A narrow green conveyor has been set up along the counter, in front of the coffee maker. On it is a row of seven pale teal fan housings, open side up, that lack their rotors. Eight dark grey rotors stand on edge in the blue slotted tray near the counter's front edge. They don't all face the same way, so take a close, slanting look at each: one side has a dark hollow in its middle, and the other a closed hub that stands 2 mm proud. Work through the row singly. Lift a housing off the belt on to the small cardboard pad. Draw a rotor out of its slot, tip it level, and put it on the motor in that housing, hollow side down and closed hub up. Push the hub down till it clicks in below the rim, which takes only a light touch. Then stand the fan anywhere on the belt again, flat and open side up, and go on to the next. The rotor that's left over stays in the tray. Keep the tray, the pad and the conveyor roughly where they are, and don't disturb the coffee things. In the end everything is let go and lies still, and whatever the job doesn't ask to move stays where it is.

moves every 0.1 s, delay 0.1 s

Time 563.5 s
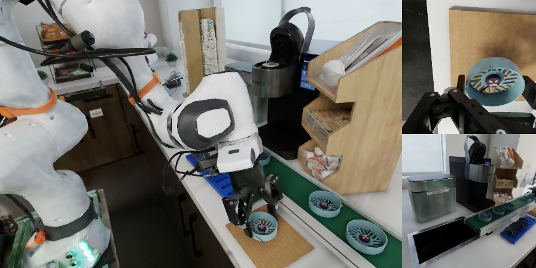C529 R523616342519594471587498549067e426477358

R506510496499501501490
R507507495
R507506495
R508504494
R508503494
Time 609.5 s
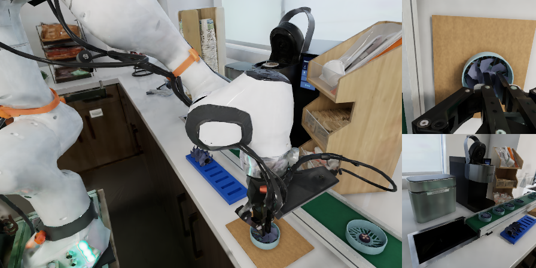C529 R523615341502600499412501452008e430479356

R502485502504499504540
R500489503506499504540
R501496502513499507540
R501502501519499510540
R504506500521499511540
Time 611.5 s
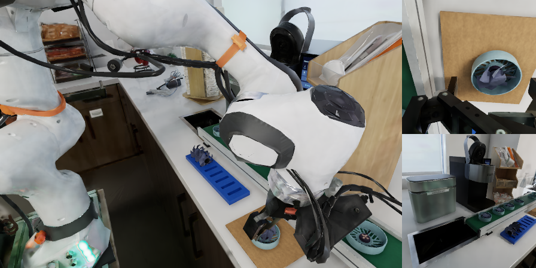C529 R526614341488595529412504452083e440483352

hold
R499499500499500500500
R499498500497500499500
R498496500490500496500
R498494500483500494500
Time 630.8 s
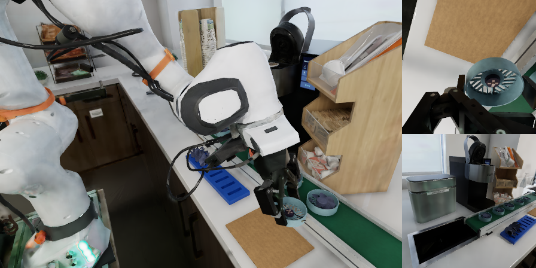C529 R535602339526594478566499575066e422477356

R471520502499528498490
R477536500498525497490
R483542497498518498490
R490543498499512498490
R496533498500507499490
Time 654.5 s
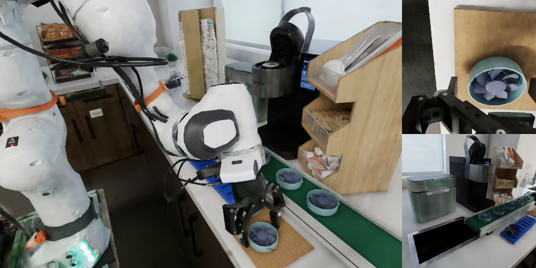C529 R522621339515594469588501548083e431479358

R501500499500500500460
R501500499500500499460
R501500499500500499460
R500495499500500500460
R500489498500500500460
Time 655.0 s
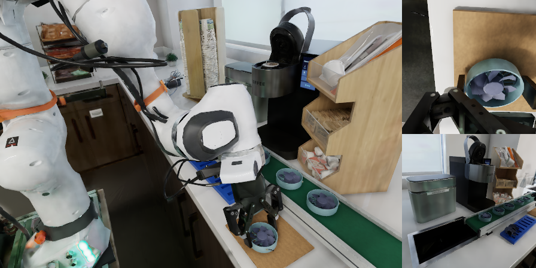C529 R523621340516594470588500548066e430479358

R500467499500500500460
R500445499
R504430498499496500490
R507425499500491500490
R521442497500475500490
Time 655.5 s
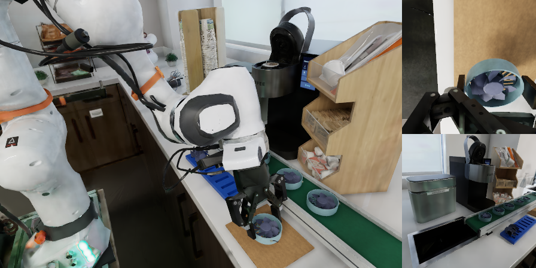C529 R525610338517594470586500550066e423477355

R532463495500463501490
R527481494499469501490
R532493493499468501490
R532498495499471501490
R537500495499469501490
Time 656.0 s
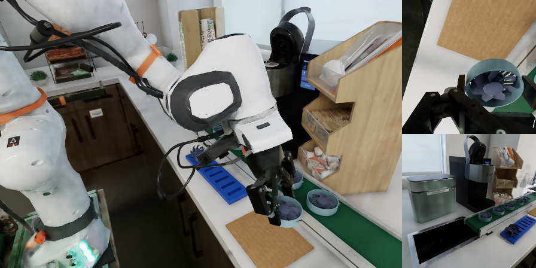C529 R533598336527594480561499579066e417476351

R539500493498469500490
R540500492497468500490
R541500492497467500490
R541499492497468500490
R544499493497465500490
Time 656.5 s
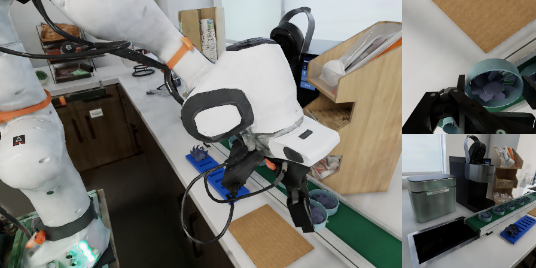C529 R544598333533594494525498597066e426478355

R546499493497463500490
R543500496498465501490
R548500496498460502490
R541500499499467502490
R542504500499470501490
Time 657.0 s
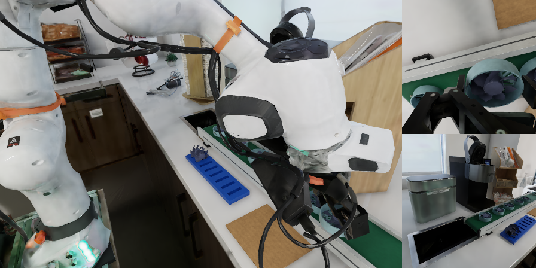C529 R557598329534594506481500598066e438482359

R542509503500472500490
R541520508500480500490
R539530512500488499490
R529529513501494500490
R519525513501496501490
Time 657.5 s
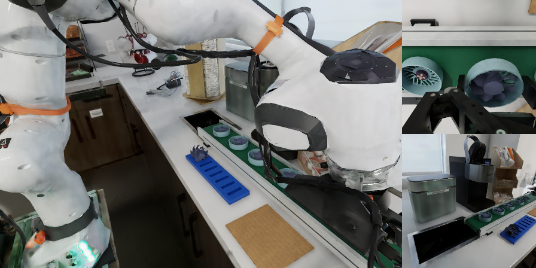C529 R568603328532594514457502590066e451488360

R513516509
R509509507501498501490
R508503506
R508501507
R508499508
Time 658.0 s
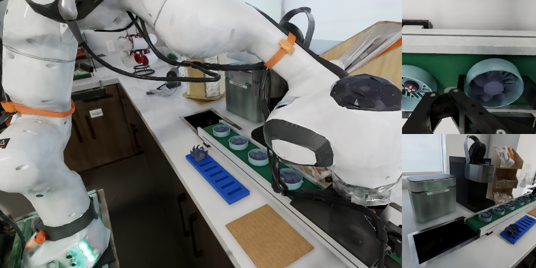C529 R570610329530594514455501589066e456492361

R508498509
R507498509
R507498509
R506498507
R504499505
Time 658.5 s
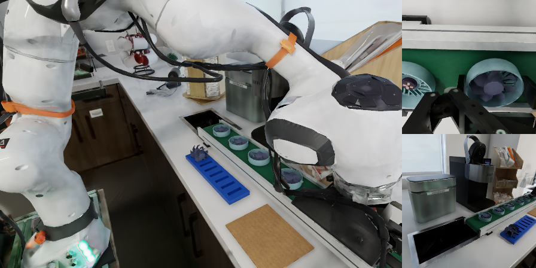C529 R571610330531594515454501589066e457493361

R501500502
hold
hold
hold
hold
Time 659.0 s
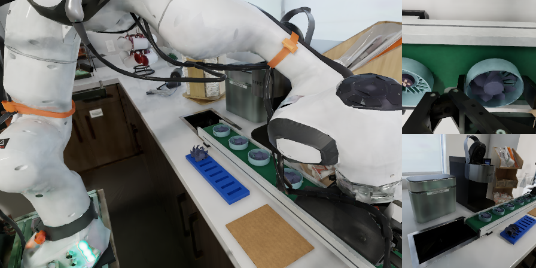C529 R572610330530594515454500589066e457493361

hold
hold
R500500501500501501514
R499501501500501501514
R499501501500501501514
R499502500500501500507
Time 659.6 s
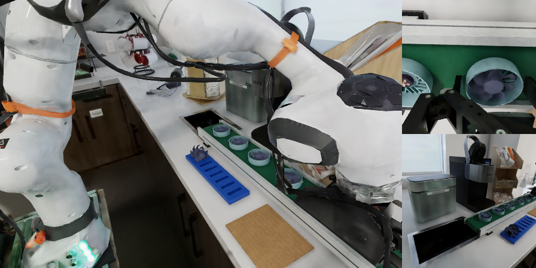C529 R572610331530594516454500589077e457493361

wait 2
R500495500
R500488500
R502477496
R503468493
R512474473
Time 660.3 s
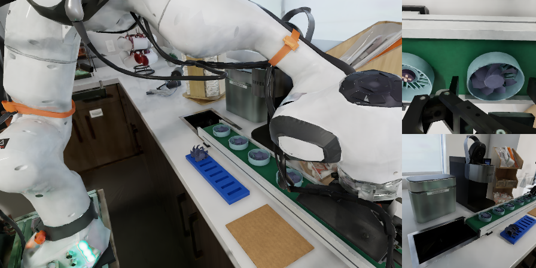C529 R573608331531594516454500589080e458494361

R521484456499500500500
R529497440
R536508431497500500500
R533513445497499500500
R528513463497498499500
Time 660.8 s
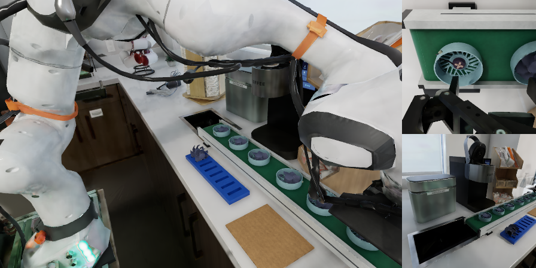C529 R580602314532593516456500590080e461497356

R521510484498497499500
R514505496
R509501501
R505499501
R503498499
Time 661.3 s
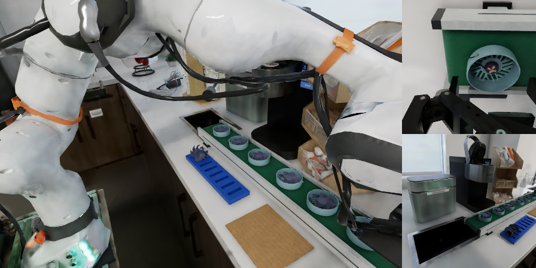C529 R586605307532594514455502589080e467504353

R502499499
hold
hold
hold
hold
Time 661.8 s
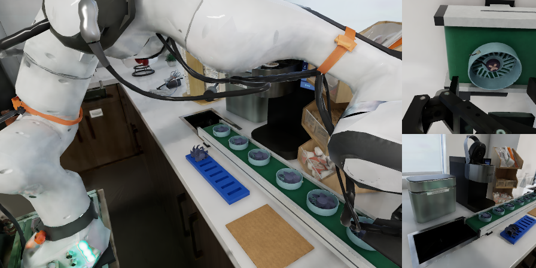C529 R586605307533593515454502589080e468504353

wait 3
R499502500
R498504501500501501500
R496512501501501502500
R495518501501500503500
R495518501
R496515500
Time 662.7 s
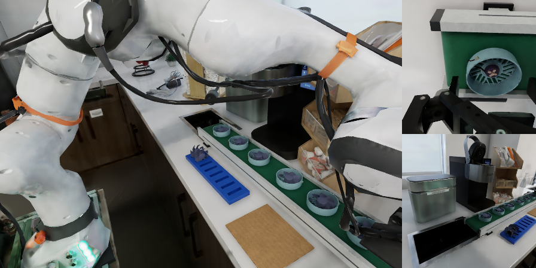C529 R586608308531594515454501589080e468505353

R498508500
R499503499
R500499499
hold
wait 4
R500499500500501500460
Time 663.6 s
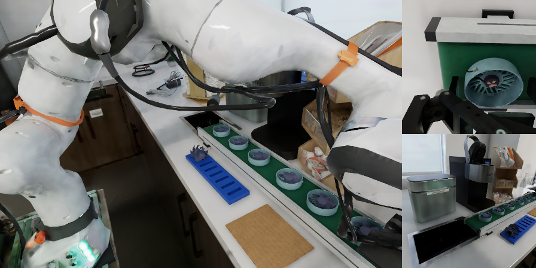C529 R585611308530594516454500589080e469506352

R500500500500501500460
R500500500500501500460
R500500500500501500460
R498494499500501500460
R496488498500501500460
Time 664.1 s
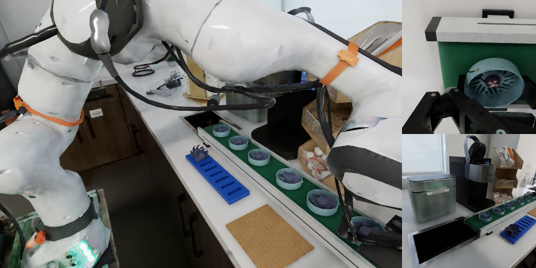C529 R585611308530594516454500589066e469506352

R490472496500500500460
R485457494
R471459501500491501490
R458468510500483503490
R438483527500466503490
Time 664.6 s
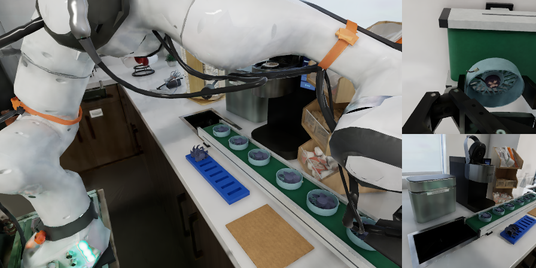C529 R584601306532593517451501587066e466502352

R422495539499453503490
R411500549500444503490
R406501554500439502490
R404499556500437502490
R403498555500436501490
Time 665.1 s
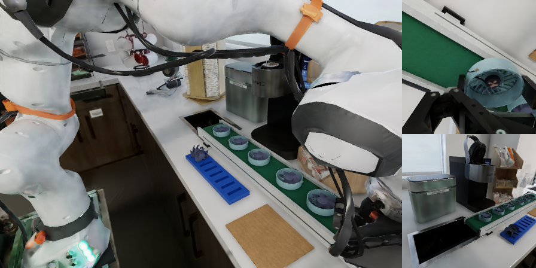C529 R561600320514594530409500543066e454492352

R405501553500437500490
R406505551500438500490
R422523542500448499490
R437539534499458498490
R459546519499474498490
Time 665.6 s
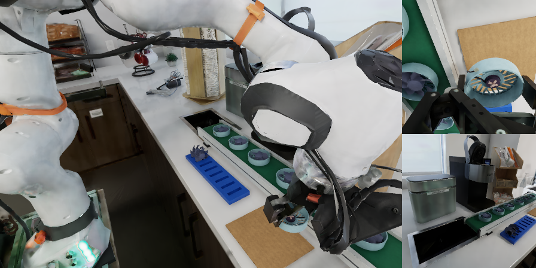C529 R534604339490594533405501469065e442484354

R474547507498485498490
R483534499498492500490
R489524497499496501490
R492517497
R493514498500499502490
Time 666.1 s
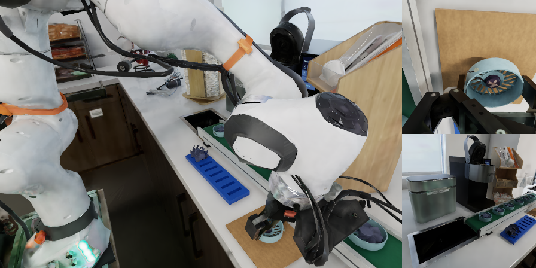C529 R525617342485594530412501452065e443484355

R493511499
R494509499
R495507499
R496505499
R497504499
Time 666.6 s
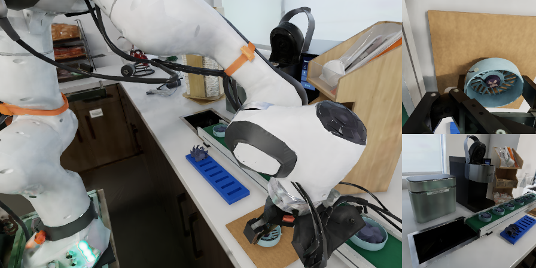C529 R524619342484594530412500452065e445485355

R497504499
R497504499
R497503499
R497503499
R498501499
hold
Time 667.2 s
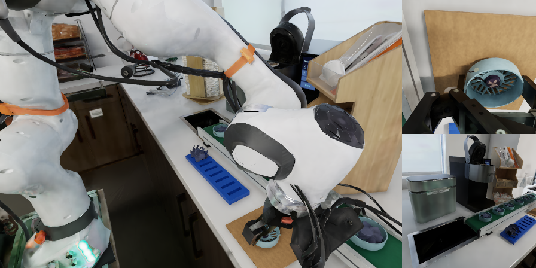C529 R524620342483594530412500452065e445485355

hold
hold
hold
hold
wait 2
R499501501500500501514
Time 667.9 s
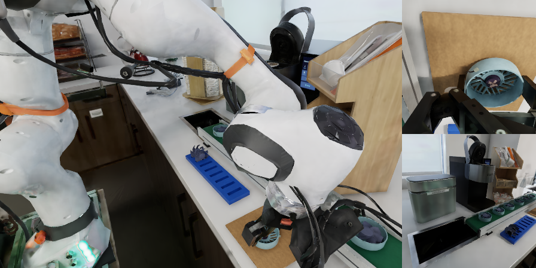C529 R523620342484594530412500452065e445485355

R499502501499500501514
R499502501500500501514
R499502501500501501508
R499502501
R499502501
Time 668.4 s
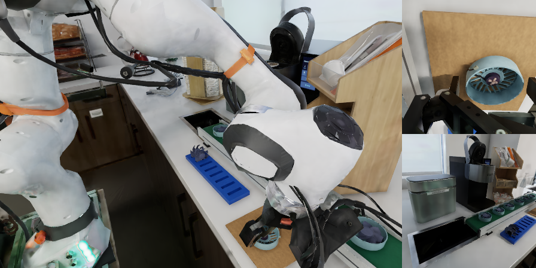C529 R523620342484594530412500452080e444485355

R499496500
R499490500
R500472502
R500454503
R492451518
R484456531500500502500
R471471553501500503500
R461484569501500504500
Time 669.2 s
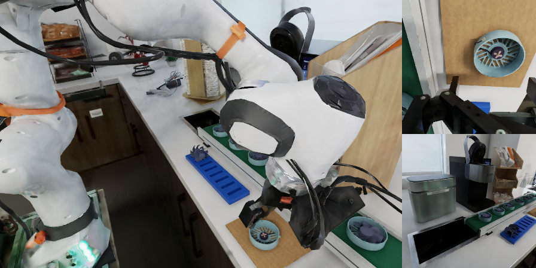C529 R523610348485593532412502452080e438482356

R454492579502500504500
R453494583502501503500
R455493583502502502500
R456492582502502501500
R457492581502503501500
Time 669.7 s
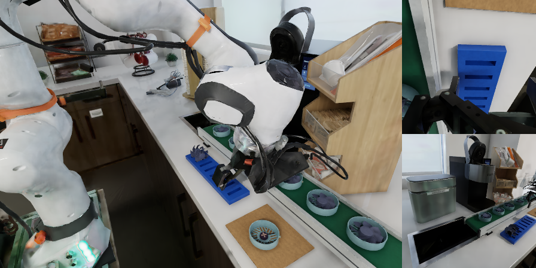C529 R509608378478591536413499450080e427478359

R458492580503503501500
R459493578503503501500
R460493577502503501500
R467496563
R473499550501502500500
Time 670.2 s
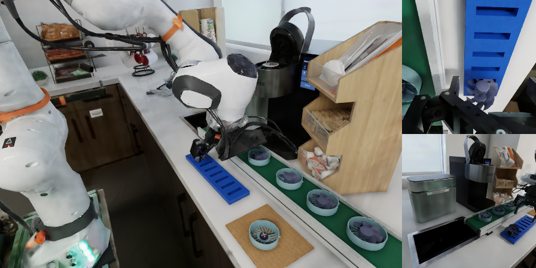C529 R495607410476588541413499450080e419476362

R484508528
R492516512
R498523502
R500528500
R501524501
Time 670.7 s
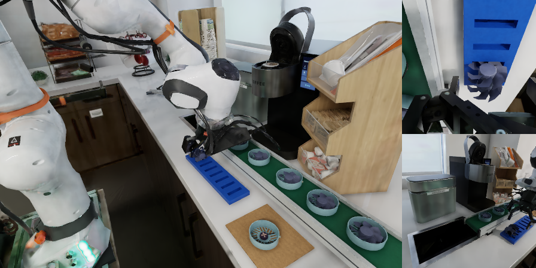C529 R489612420477588542412500452080e419476364

R502518502
R502510503
R503504504
R503500505
R503499505
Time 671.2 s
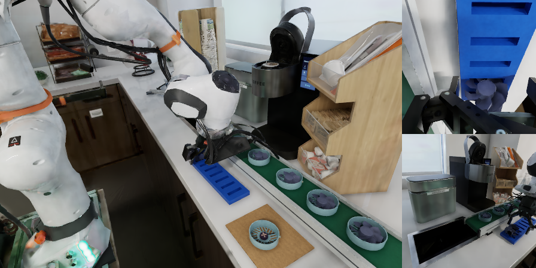C529 R489617419476588542412499453080e423477366

R503499505
R503499505
R503499504
R503499503
R503500501
R503500500
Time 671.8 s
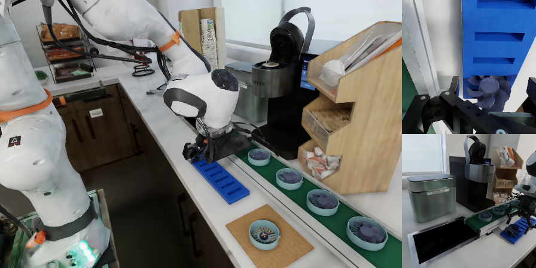C529 R489617420477588542412500452080e423477366

R502501499
hold
hold
hold
hold
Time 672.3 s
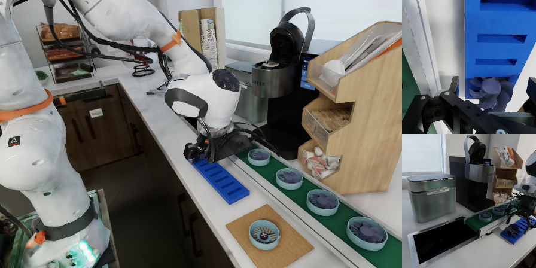C529 R490617420477588542412500452080e424477367

hold
hold
R500499501500500500460
R501499501500500501460
R501499501500500501460
R501500501500500501460
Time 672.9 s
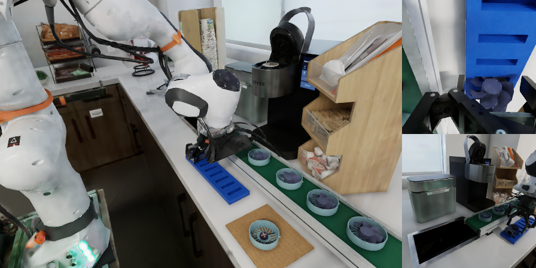C529 R490617420477588542412500452062e424477367

R500500501500500501460
R499500500500500501460
R499497500500500501460
R499494500500500501460
R499481500
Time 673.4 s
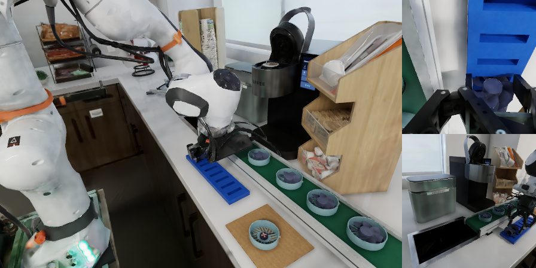C529 R490617420477588542412500452050e424477366

R499467500
R500456496498500500490
R499450492496501499490
R503460476489502495490
R507472462483502491490
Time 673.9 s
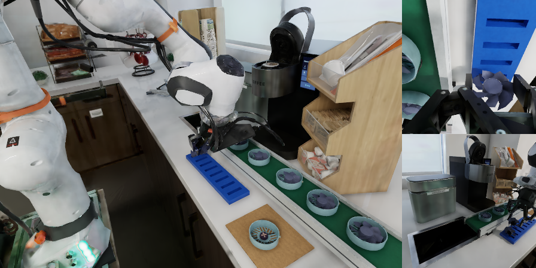C529 R493608421478588541413501451050e419476364

R514487443474503487490
R519498431469503483490
R524504423465503480490
R526506420464503478490
R527506420463503477490
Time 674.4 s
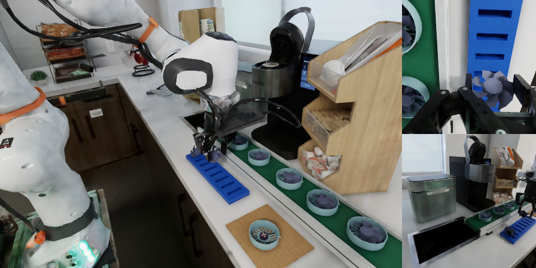C529 R502605399494599509413499451050e411475362

R528505421464503476490
R529504423464503475490
R530505425465502476490
R532506426465501476490
R534508428466501477490
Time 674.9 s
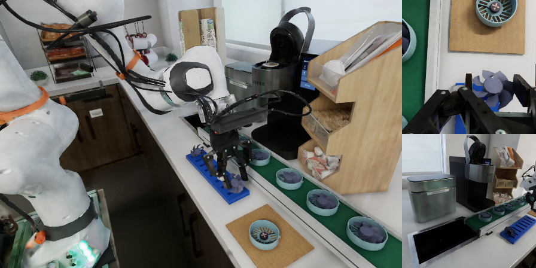C529 R514606367521589460412499452050e413475364

R533509432468501478490
R534507439470501479490
R530506458478500484490
R525506473484500487490
R517506488491499492490
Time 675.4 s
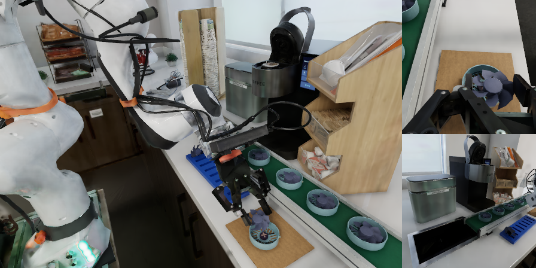C529 R522609342537560429412498453050e427478363

R511506496496499495490
R506506501498499496490
R503506502499499497490
R503504503499499497490
R503503503500499497490
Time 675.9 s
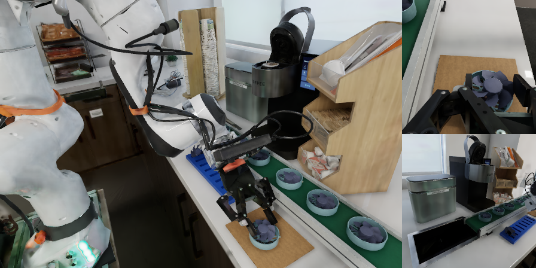C529 R524613339537556426412497453050e435480363

R504500503500499496490
R504498502500499496490
R504498502500499496490
R504498502500499496490
R504498502500499496490
R504498502499499496490
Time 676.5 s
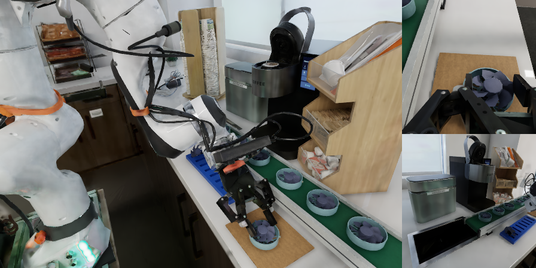C529 R524614339538556426412497453050e436481362

R502499502
hold
hold
hold
hold
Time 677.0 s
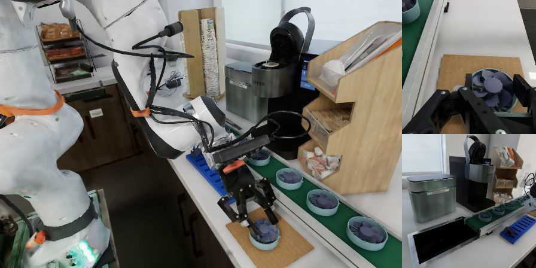C529 R525614340540554426412500452050e436481363

hold
hold
hold
R499500499500500501514
R500501498500500501514
R500501498500500501514
